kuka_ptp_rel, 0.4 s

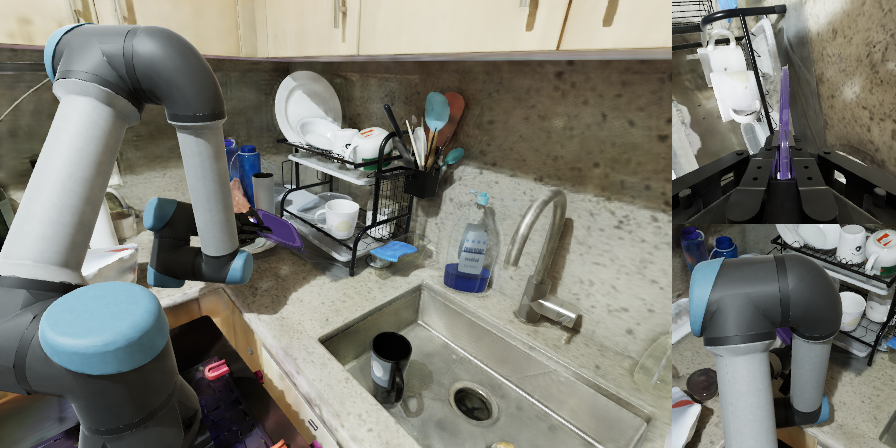R joints -139 -49 135 -233 -127 124, 410 334 286, 90 -2 -43, -42 22 -88, 4. Camera -14 -401 700, 62 66 -42, 73 -68 3

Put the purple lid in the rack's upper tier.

PTP_REL {A1 0.15, A2 -14.03, A3 -0.55, A4 5.17, A5 1.32, A6 -9.09}
GRIP(0.0)
